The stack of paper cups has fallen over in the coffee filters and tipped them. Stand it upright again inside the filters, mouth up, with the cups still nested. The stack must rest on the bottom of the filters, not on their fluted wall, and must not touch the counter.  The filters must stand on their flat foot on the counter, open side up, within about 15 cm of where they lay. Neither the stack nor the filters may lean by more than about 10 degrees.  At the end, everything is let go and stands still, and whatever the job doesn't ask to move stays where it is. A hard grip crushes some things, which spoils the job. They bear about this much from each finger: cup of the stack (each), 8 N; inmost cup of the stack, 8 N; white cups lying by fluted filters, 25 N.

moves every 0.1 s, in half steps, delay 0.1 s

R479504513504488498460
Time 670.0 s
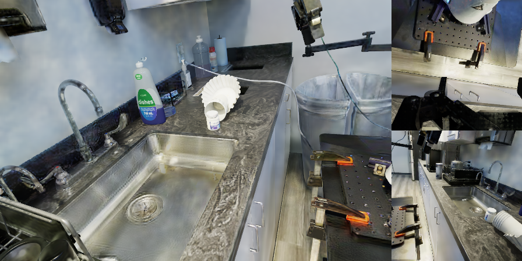C527 R562530390522592467477472407088e642446347

R458508524507476498460
R418518549513454495460
R388528570520436491460
R367536587522424488460
R356540593524420486460
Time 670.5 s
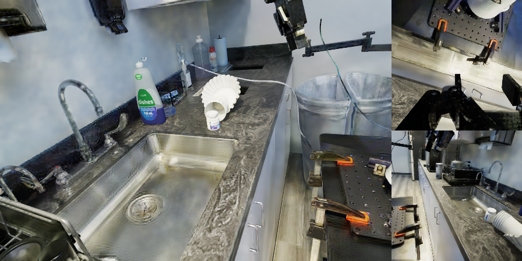C527 R550532397529594481501480402047e632443353

R353544598522418485460
R356544601522418485462
R359548604524418486472
R362550604524418486481
R368554603522418488491
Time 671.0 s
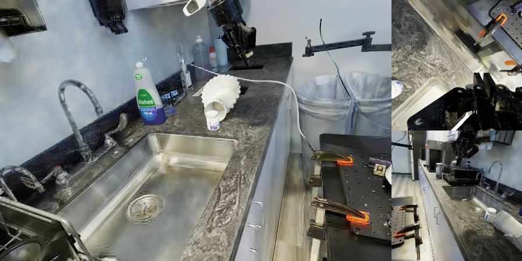C527 R524541415536592514548494412000e605440361

R372558605522418488500
R383568607522418488500
R392578610522418488500
R417584603519422488500
R440588597518428489500
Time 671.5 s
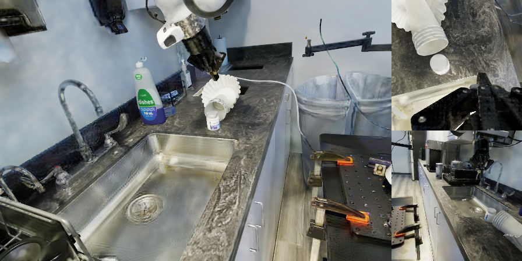C527 R503554433527586544584501446000e586444365

R469578580514442491500
R489566561510454493500
R501542534505470494500
R505520515503482497500
R504504504500490500500
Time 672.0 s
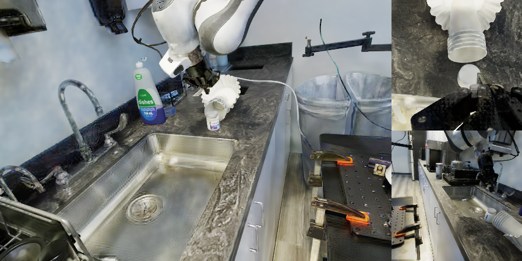C527 R499566445518581556595500469000e578448368

R504498498500492500500
R507498498499494499500
R507498498499494499500
R507498498
R507498498
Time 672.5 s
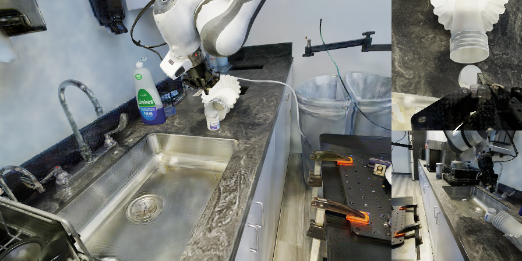C527 R498566445517581557596500472000e578448368

R507496498
R506496497
R504496498
hold
hold
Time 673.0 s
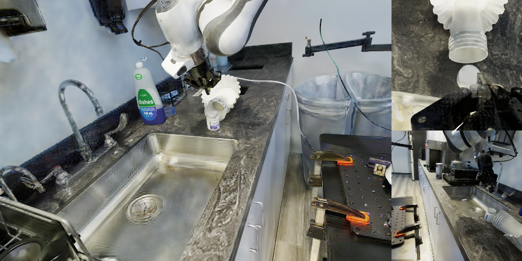C527 R499565445516581557596500473000e579447368

hold
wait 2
R499520516
R500538530
R502558545
R503574555500500500500
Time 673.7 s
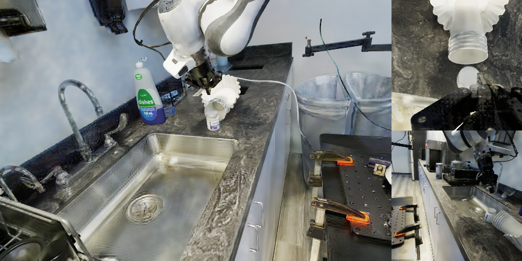C527 R500568447515581557596500473000e578448370

R502586562
R499590565
R495568550
R490564548
R489562547506504503500
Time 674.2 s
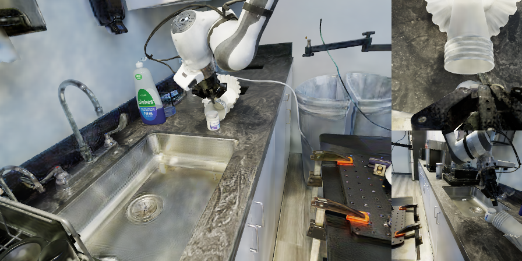C527 R504581456515582555597499475000e572453374

R489560550506504503500
R492558550506504503500
R493544546504506501500
R490532540504506501500
R488506536503504506500
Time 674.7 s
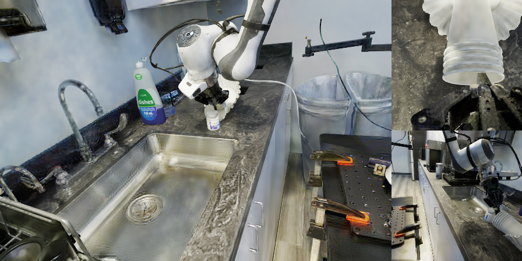C527 R505588462515582556597499475000e568456378

R487488534502502507500
R493470540499500510500
R499458545496498510500
R506446552495496511500
R512440558491496513500
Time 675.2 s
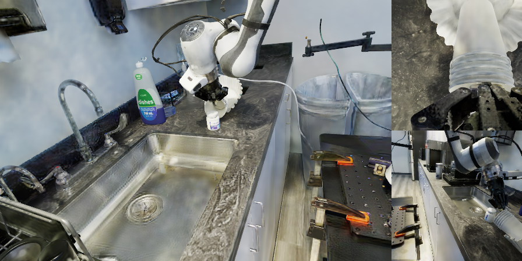C527 R504584469509583555597504477000e570456381

R518440563488496513500
R519444567486496515500
R519454570485496513500
R517462573485496513500
R514472576483496512500
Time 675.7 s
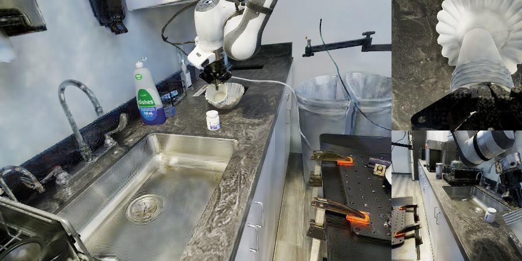C527 R509574482501586550597511479000e577453384

R511480576483496512500
R507492575485498510500
R502500568486498509500
R493512551489498506500
R487526543486498506500
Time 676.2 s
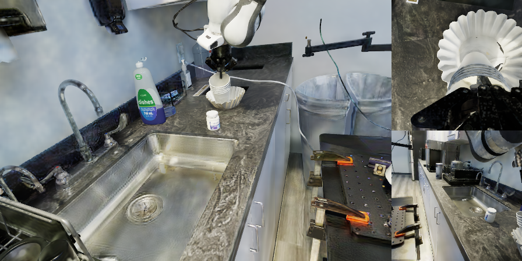C527 R515567497493590544597516481000e582454390

R484534534485500505500
R484536532485500505500
R485532522487502502500
R486532517487502502500
R485530513487502502500
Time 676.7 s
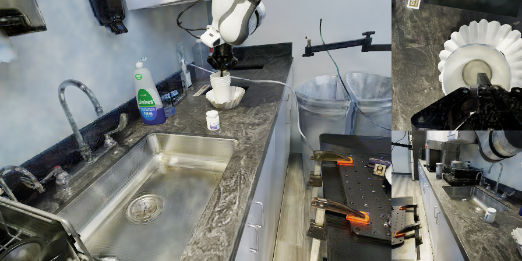C527 R516569502490591540596519481000e583456395

R486530512484502502500
R488528510486502500500
R489528512487502502500
R488528513487502502500
R486528506487502502500
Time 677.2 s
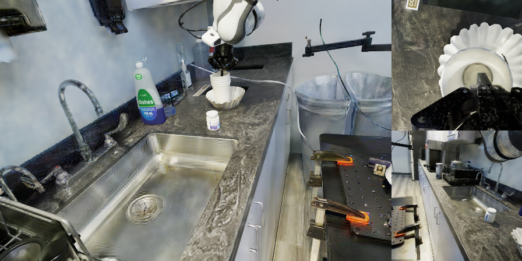C527 R516571505489592537596520481000e583458397

R486526503489502500500
R484524499489502500500
R483524495490502499500
R483522495490502499500
R484522493492502500500
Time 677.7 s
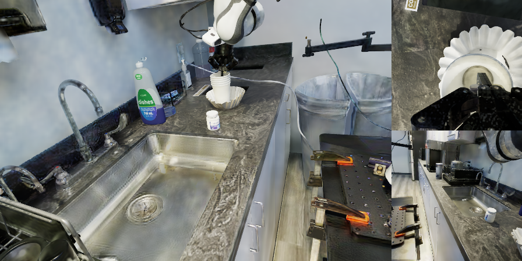C527 R516571506489593536596519480000e583459399

R486520498492500500500
R492514500
R497508503
hold
hold
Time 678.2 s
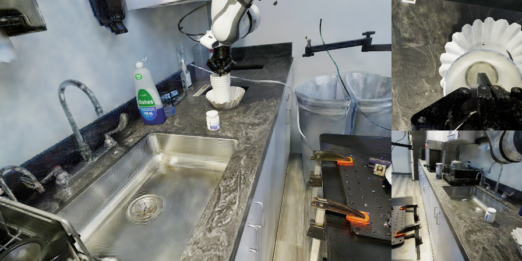C527 R514574506489594532596519479000e582461400

R501496496
R501496496
R501498496
R503498497
R503498497
R503498497
R503498497
R503498497
R503480497
R503462497
R503428497
R501402496
R505392486500500500540
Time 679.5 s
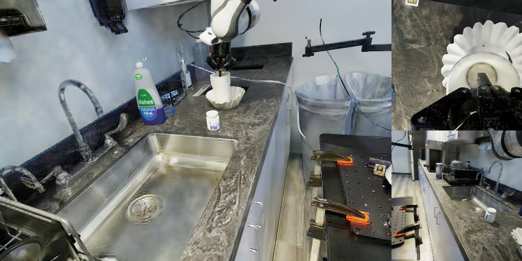C527 R514567506489594532596519479000e584458398

R511396477500500500540
R516416463500500500540
R522436453500502500540
R522462453500502500540
R523480458500502500540
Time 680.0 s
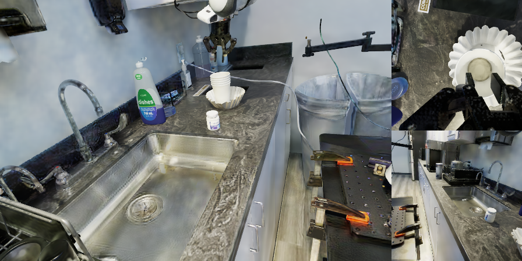C527 R516551502489594533596519480038e588452391

R519490465500502500540
R513496474500502500540
R509498481500502500532
R505498489501502501523
R504500490501502501514
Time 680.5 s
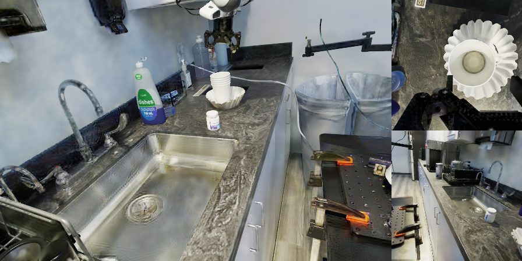C527 R518550498489594532596518480083e590450388

R504498493501502501505
R503498494
R501498496
hold
hold
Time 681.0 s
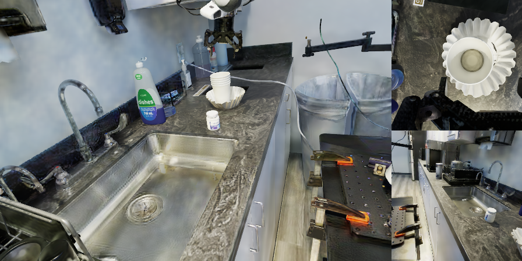C527 R518550497489594532596518480088e590449387

hold
hold
hold
hold
hold
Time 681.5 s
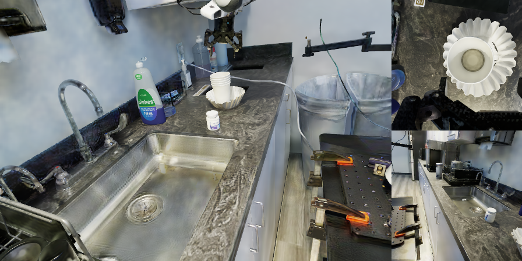C527 R518550497489594533596519479088e591449386

hold
hold
hold
hold
hold
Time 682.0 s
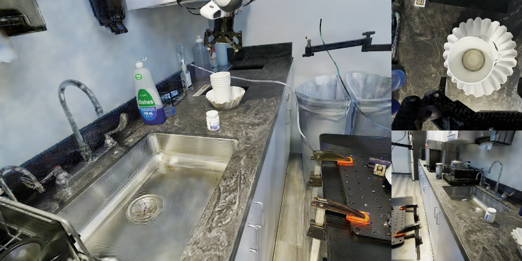C527 R518550497488594533596519479088e591449386

hold
hold
hold
hold
hold
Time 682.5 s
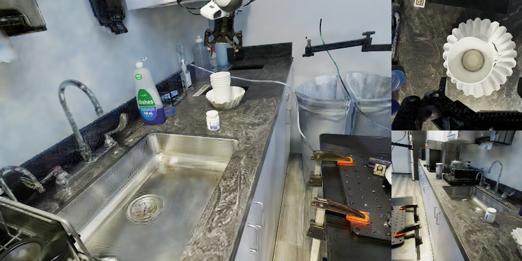C527 R518550497489594533596519479088e591449386

hold
hold
hold
hold
hold
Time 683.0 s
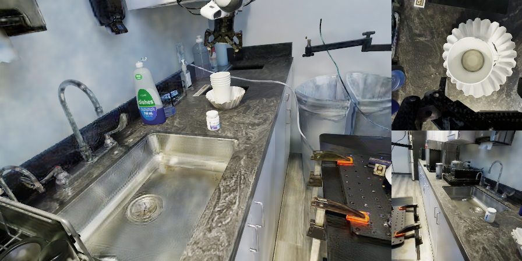C527 R518550497489594533596519479088e591449386

done
